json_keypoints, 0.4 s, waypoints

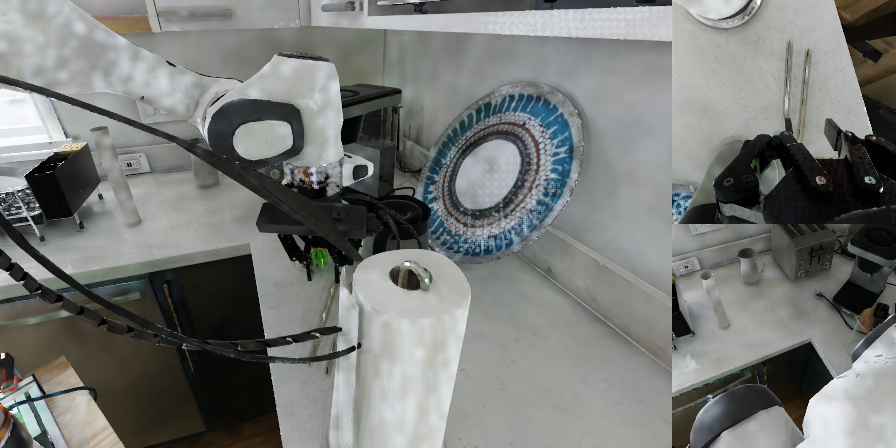R 489 -241 130, 3 -2 -100, -49 87 -3, 45. Camera 145 -569 514, 65 56 -51, 64 -76 -2
{"arm": {"points": [485.6, -238.7, 250.1, 505.3, -268.7, 131.2, 473.5, -212.4, 129.3]}}

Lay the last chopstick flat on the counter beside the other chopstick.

{"arm": {"points": [468.3, -226.6, 254.8, 484.8, -256.1, 135.4, 454.9, -200.1, 134.3]}}
